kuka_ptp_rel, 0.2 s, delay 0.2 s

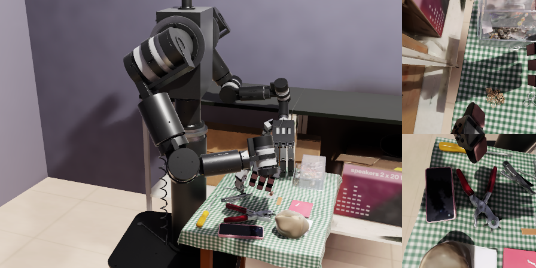R joints 122 -69 -118 -74 -84 -77 115, 341 -228 118, -84 41 -37, 54 47 -70, 117, tips -36 85 168, 63 209 226, 58 237 201, 56 254 168. L joints 56 82 101 66 112 86 82, 433 260 87, -75 -22 -63, -65 41 63, 117, tips -32 -93 163, 49 -217 211, 47 -242 185, 41 -259 153. Torso joints 11. Base. Camera 455 -1821 945, -18 92 -34, 98 19 0

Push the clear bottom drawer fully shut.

R: GRIP(116.7)
L: PTP_REL {A1 -1.82, A2 0.32, A3 0.35, A4 -2.76, A5 -0.15, A6 -0.36, A7 0.77}
L: GRIP(116.5)
